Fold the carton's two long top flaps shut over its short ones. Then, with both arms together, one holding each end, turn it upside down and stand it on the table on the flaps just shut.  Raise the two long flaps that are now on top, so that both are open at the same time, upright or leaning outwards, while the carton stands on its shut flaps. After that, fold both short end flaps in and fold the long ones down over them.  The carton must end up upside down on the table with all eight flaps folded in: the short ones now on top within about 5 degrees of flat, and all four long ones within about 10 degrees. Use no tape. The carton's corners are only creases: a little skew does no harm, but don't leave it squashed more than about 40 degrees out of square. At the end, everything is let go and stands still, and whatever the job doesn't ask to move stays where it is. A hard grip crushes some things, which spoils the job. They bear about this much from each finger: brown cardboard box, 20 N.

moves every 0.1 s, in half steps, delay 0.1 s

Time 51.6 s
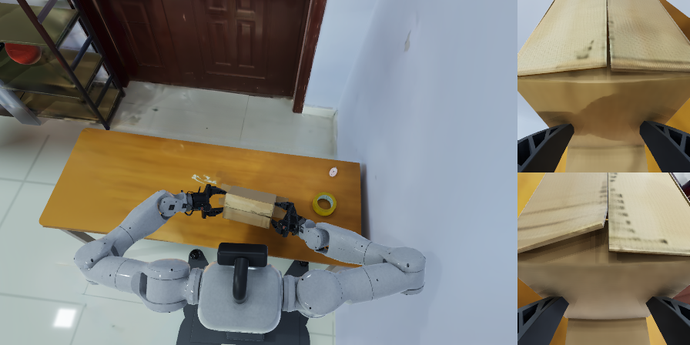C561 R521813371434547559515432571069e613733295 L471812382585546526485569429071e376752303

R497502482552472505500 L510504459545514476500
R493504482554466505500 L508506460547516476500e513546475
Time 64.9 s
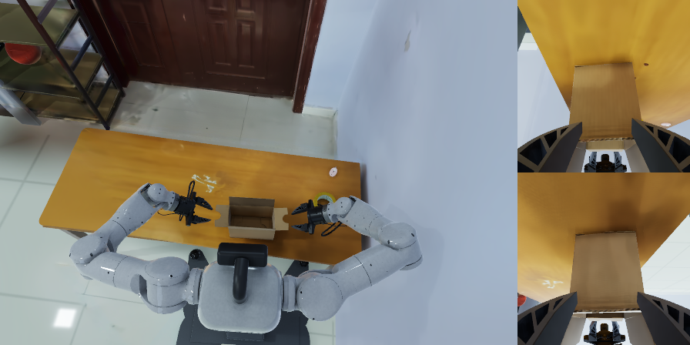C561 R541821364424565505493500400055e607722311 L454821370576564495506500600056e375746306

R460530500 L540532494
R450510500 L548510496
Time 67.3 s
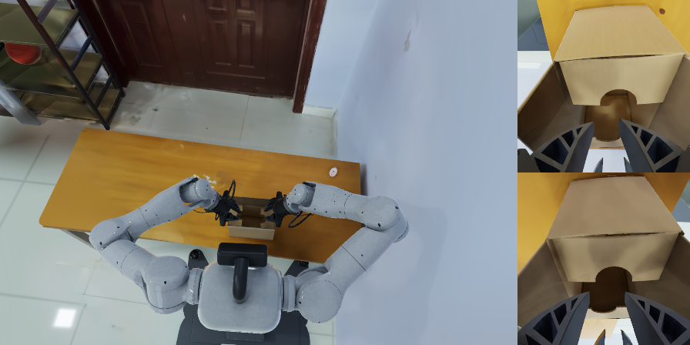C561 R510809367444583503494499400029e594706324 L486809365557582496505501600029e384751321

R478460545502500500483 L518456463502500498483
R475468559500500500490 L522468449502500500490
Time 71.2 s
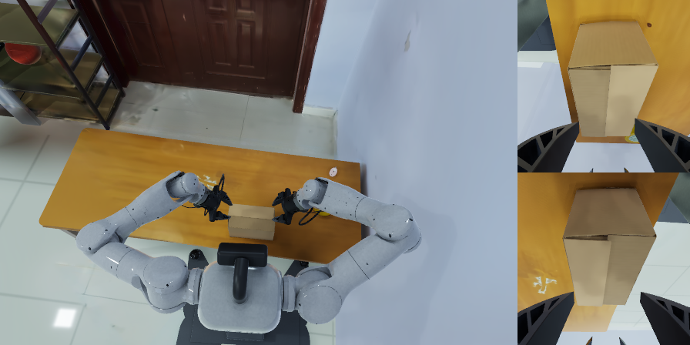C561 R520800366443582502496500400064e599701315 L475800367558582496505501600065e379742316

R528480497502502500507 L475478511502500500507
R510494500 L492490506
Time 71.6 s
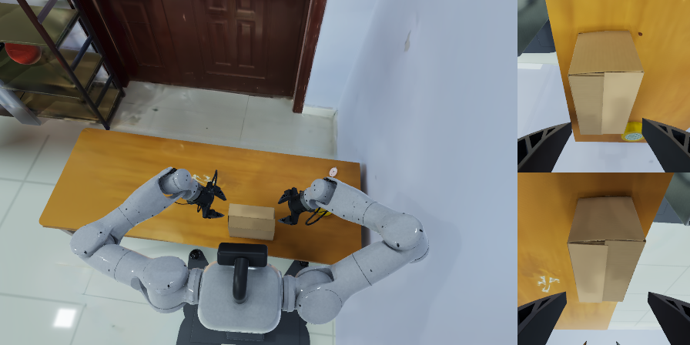C561 R525796365443582503495500400074e602700309 L470797369557582497505500600075e377740314

hold
hold
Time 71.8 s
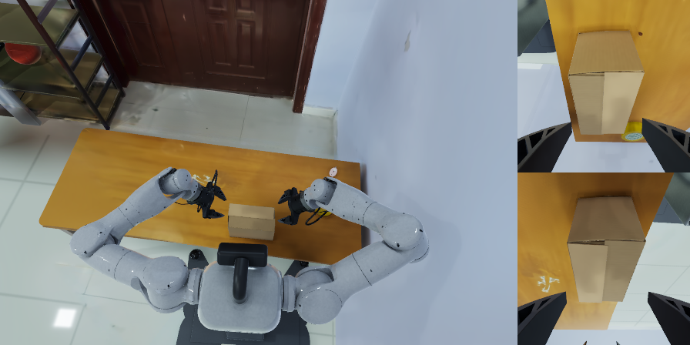C561 R525796365443582503495500400074e602700309 L470797369557582497505500600075e377740314

hold
hold
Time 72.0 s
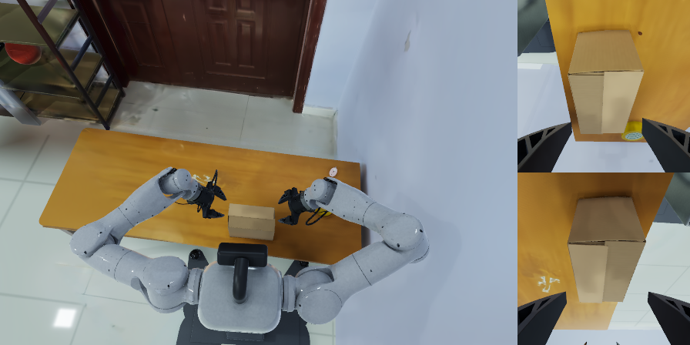C561 R525796365443582503495500400074e602700309 L470796369558582497505500600075e377740314

hold
hold
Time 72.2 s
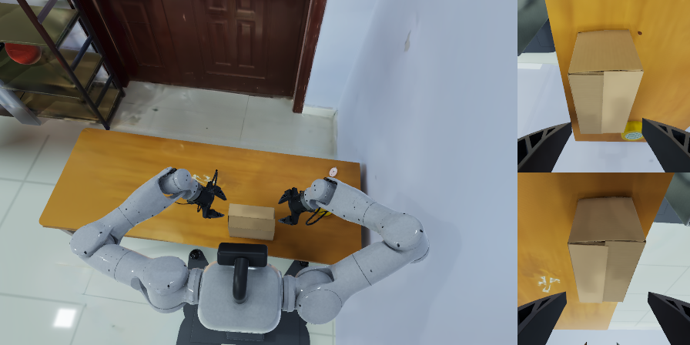C561 R525796365443582503495500400074e602700309 L470796369558582497505500600075e377740314

hold
hold
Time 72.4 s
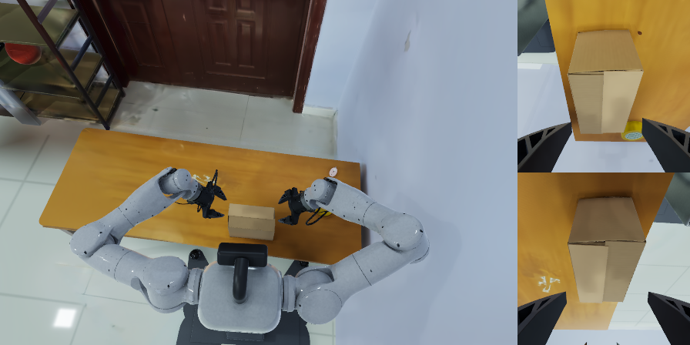C561 R525796365443582503495500400074e602700309 L470796369558582497505500600075e377740314

hold
hold
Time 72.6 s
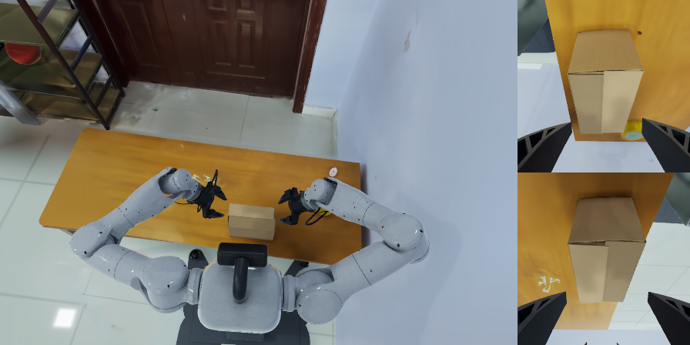C561 R525796365443582503495500400074e602700309 L470796369558582497505500600075e377740314

hold
hold
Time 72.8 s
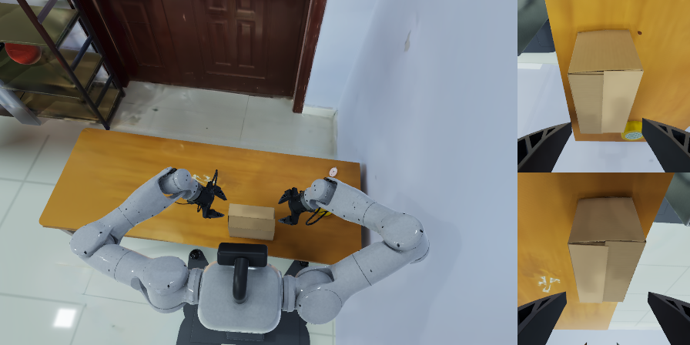C561 R525796365443582503495500400074e602700309 L470796369558582497505500600075e377740314

done
